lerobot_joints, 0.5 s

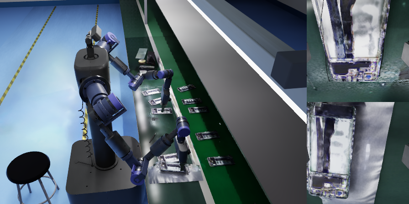R joints 119 -68 -67 -106 13 139 -5, 418 -480 103, 3 -1 -100, 0 -100 1, 90. L joints 44 91 -53 -82 -39 122 -58, 421 167 45, -17 1 -98, -10 -100 0, 90. Camera 110 -1553 1289, 12 82 -56, 99 -14 0
{"right_j1.pos": 118.6, "right_j2.pos": -68.2, "right_j3.pos": -67.1, "right_j4.pos": -106.3, "right_j5.pos": 12.9, "right_j6.pos": 139.4, "right_j7.pos": -5.0, "right_grip.pos": 100, "left_j1.pos": 44.4, "left_j2.pos": 90.9, "left_j3.pos": -52.9, "left_j4.pos": -81.7, "left_j5.pos": -39.3, "left_j6.pos": 121.8, "left_j7.pos": -57.7, "left_grip.pos": 100}

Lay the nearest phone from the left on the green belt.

{"right_j1.pos": 118.6, "right_j2.pos": -68.2, "right_j3.pos": -67.1, "right_j4.pos": -106.3, "right_j5.pos": 12.9, "right_j6.pos": 139.4, "right_j7.pos": -5.0, "right_grip.pos": 100, "left_j1.pos": 44.9, "left_j2.pos": 90.2, "left_j3.pos": -52.9, "left_j4.pos": -80.5, "left_j5.pos": -38.9, "left_j6.pos": 120.3, "left_j7.pos": -57.1, "left_grip.pos": 100}
